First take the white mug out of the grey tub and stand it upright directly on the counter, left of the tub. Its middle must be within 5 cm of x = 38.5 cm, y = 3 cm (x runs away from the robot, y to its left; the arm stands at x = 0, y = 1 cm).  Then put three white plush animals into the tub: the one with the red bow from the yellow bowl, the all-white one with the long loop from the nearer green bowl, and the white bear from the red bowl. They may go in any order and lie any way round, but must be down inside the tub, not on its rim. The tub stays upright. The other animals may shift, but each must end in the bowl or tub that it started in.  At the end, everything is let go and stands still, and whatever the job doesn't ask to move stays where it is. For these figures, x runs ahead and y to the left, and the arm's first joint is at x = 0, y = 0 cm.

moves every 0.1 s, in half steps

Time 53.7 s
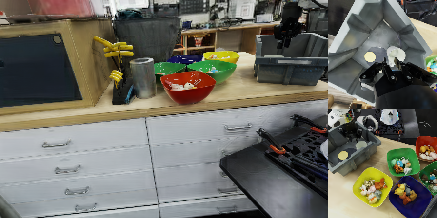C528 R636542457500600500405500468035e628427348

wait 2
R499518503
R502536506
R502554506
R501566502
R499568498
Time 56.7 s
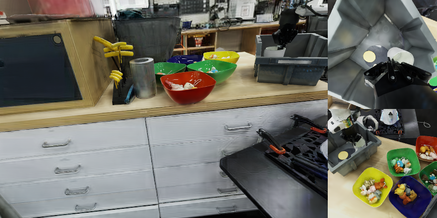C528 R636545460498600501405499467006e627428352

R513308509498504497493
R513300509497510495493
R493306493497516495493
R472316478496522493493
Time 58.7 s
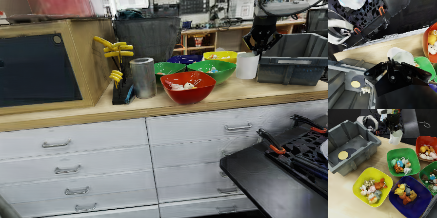C528 R587545417500600500401500517006e631428318

R490574504502508499494
R490564506502508499494
R491552508500506500494
R493544507500506500493
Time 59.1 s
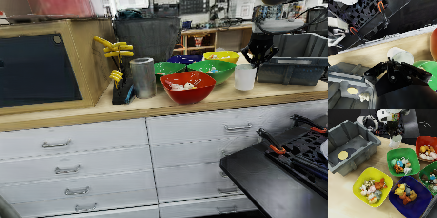C528 R587555416499600500402499518006e629427324

R494532509
R494524509502506499494
R494512509502506499494
R495502508502506499494
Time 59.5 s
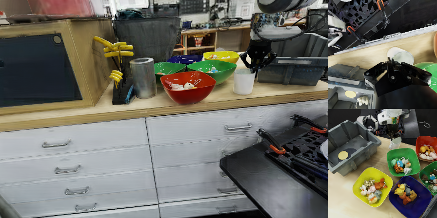C528 R587560417499600500402499518006e627426328

R496498505
R496498505
R496498505
R496498505
R496498505
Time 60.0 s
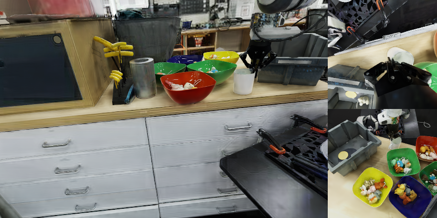C528 R587560417499600500402499519006e627426328

R496498505
R499498506
R500498504
R502498506
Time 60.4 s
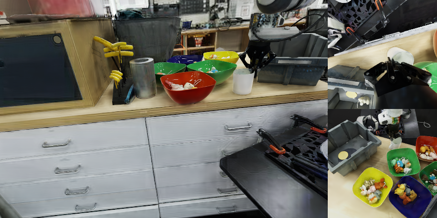C528 R586559417499600500402499520006e627426328

R503498505
R502498503
hold
hold
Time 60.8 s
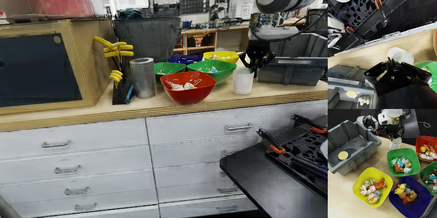C528 R586559418500600500402499521006e626426329

hold
hold
R502498499499498498525
R502498499499498498526
R502498499499498498525
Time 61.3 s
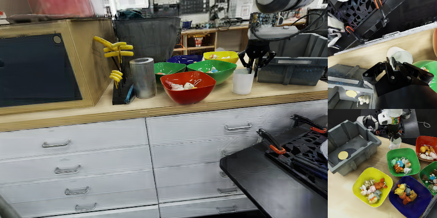C528 R586559418499600501402499520016e626426329

R504502495499500498515
R505486492497500499506
R506466491
R497432495
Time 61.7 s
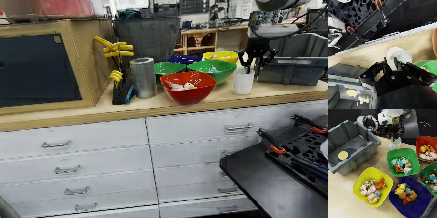C528 R586557418500600500402500520031e627427327

R486404497
R441408500501492502500
R397420501500484504500
R354458500498474508511
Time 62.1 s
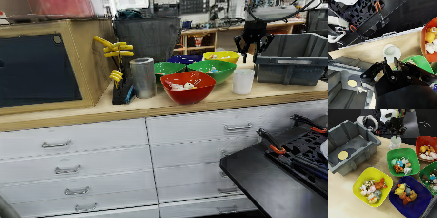C528 R579544420501600502401500515033e628427323

R324490502495468510511
R316514505493464511509
R316526512491462513500
R323530519493464511500
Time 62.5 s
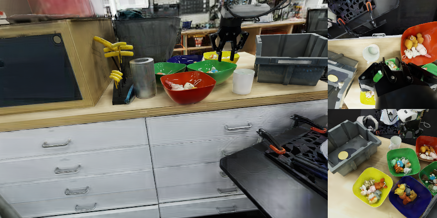C528 R555542420497600502400497497043e622426332

R332530523493466511500
R349528522495472510500
R361528519495476510500
R386540515495484510500
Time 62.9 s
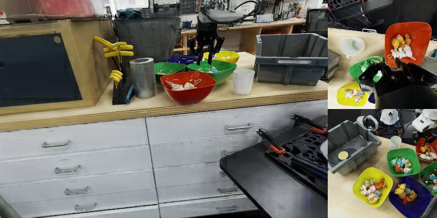C528 R537544422495600501401496484043e614427343

R408550511496488509500
R438556506495492508500
R456558502497496507500
R469542500497498507500
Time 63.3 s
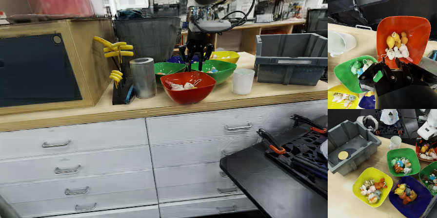C528 R528551424494600499402494480043e607429351

R477526498497498507500
R480512498499498506500
R482506497499498506500
R483504496499498506500
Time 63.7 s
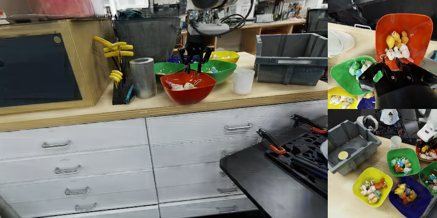C528 R527553424494600499402494480043e606430353

R485506495499498506500
R485506495
R492506498
R497506499
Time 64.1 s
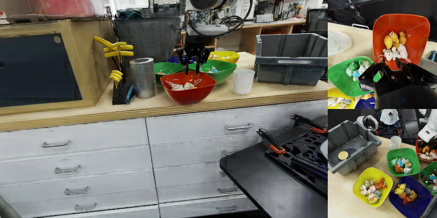C528 R525554423492600498403492479043e606430353

hold
hold
hold
hold
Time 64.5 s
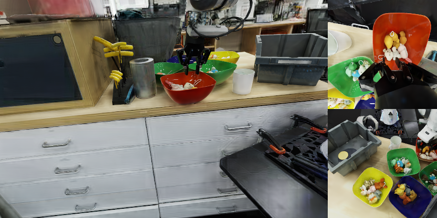C528 R525554424491600498403491479043e605430354

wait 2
R499518498
R497538499500498500500
R496558498
R496572498
R496570498
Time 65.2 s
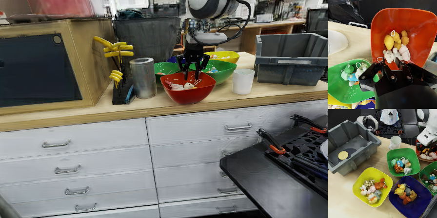C528 R524561423491600498403491479043e603432357

R497564499
R498552501
R498542501
R501526502
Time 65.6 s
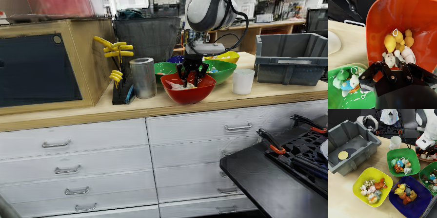C528 R523569423491600497403490479043e599434361

R503516501
R504508502
R506504501
R506504501
R506504501
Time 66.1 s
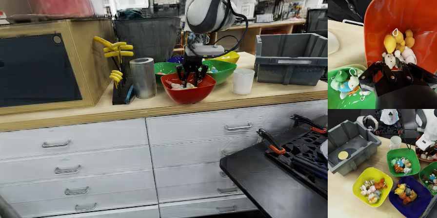C528 R523570423491600497403490479043e599434361

R506504501502498499460
R506504501502498499460
R506502501502498499460
R506502501502498499467
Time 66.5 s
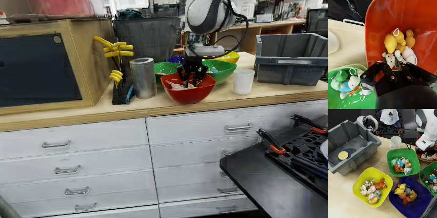C528 R523570423491600498403491478033e599434361

R503502501501498497467
R503502501499500498467
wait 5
R507482500
R513462501
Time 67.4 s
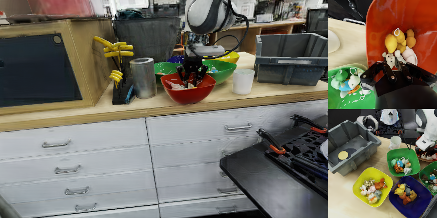C528 R524570424491600498403491477033e599434361

R521428503
R527394505
R548360508
R567338509501500502490
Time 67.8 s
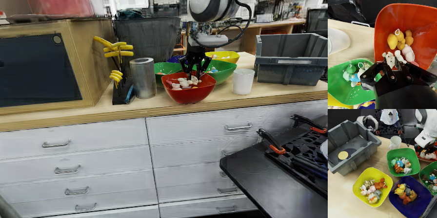C528 R529560426493600498403493479033e604431356

R605346512501504502490
R632364511501506502490
R657398509499508503490
R671426508499508503490
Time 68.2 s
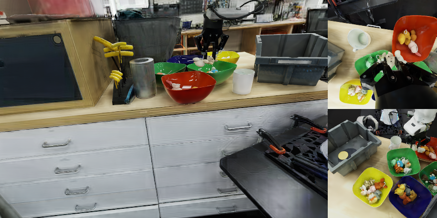C528 R548542432495600499402494483033e616427345

R675444508499510503490
R673452509500510500490
R672452510502510499490
R671450513503510498490
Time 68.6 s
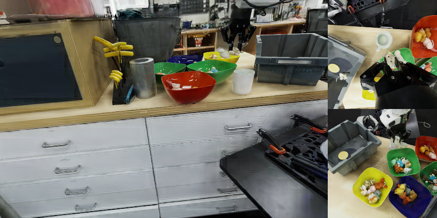C528 R575537436495600498401495491033e624426336

R669450514503510498490
R669450514503510498490
R669450516503510498490
R667452517502510496490
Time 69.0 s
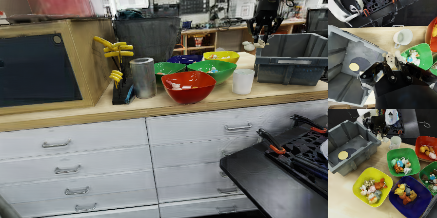C528 R602532440497600499400497499033e629426330

R667452520501510497490
R664448524501510497490
R663464530501508497490
R662482532502506496490
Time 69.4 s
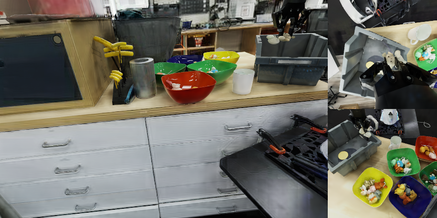C528 R629528443499600500400499506033e631427329

R631536528501504497490
R601584529501502497490
R556618529
R525636524
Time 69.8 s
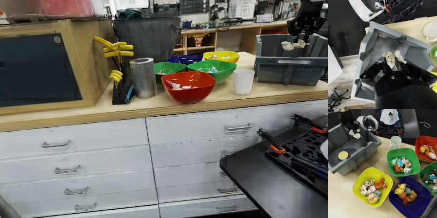C528 R645540445500600499400500509033e631427336

R503630517
R495616515
R491594515
R491578515505500504490
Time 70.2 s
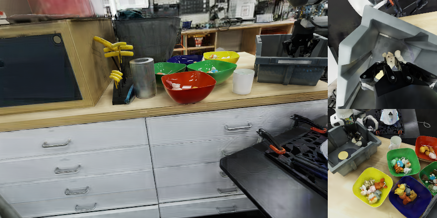C528 R646559445502600497400502508033e629428349

R492558517506500506490
R492544517506498506490
R492524517506498506490
R491508515507498503490
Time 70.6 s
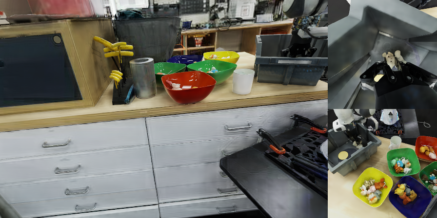C528 R646567445502600497400502508033e628429355

R489496516508498505490
R488492515508500505490
R488492515508500505518
R487492513506500506518
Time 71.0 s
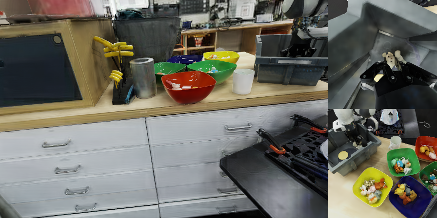C528 R646567446501600498400502509036e627429356

R488494510505498504518
R490494506504498502511
R492494503
R496496500
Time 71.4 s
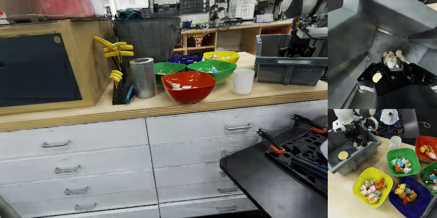C528 R645566447500600500400500508051e627429356

R496496498
R498496497
R498496497
R498498497
hold
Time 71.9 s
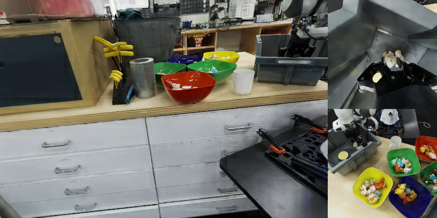C528 R645566447500600500400500508051e628429355

hold
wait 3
R501480502
R501460502
R501424502
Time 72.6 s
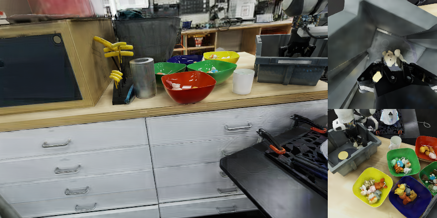C528 R644564448499600502400499508051e628429353

R502394496
R504356495
R506332494
R482322497496496498509
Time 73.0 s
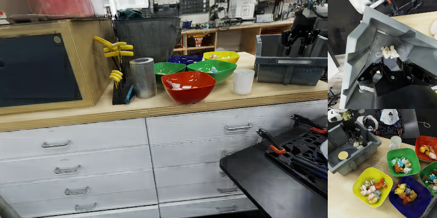C528 R643549448498600502400498506051e630427343

R458322498498490497509
R412368503497482495507
R375412508498476494500
R348464513497472492500
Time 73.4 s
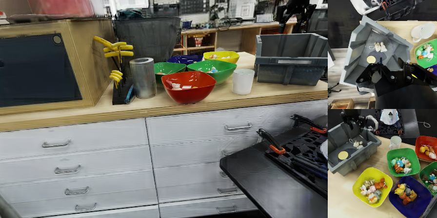C528 R628525449495600505400496493060e632427331

R335498516497468495500
R331514521497466495500
R330520527499464498500
R329522537500462500500
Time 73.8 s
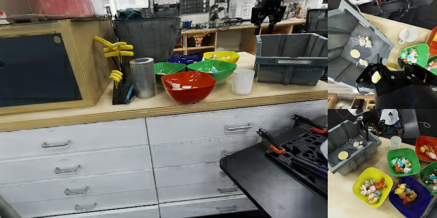C528 R601525449495600504404497473060e629426334

R327524541500460500500
R326524543500458500500
R326526546502458499500
R327530548503460501500
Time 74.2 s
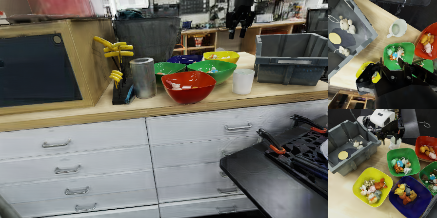C528 R575527452493600505412496453060e623427342

R327532548501464502500
R345552546500468500500
R361570545500472500500
R395592543499478498500
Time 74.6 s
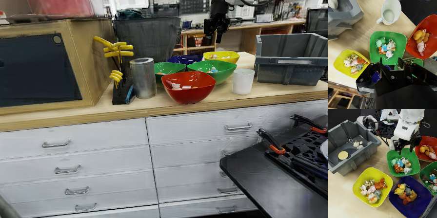C528 R552533455491599506421496438060e614429352

R419606540499482498500
R449606535499488498500
R464600530497492499500
R476582525
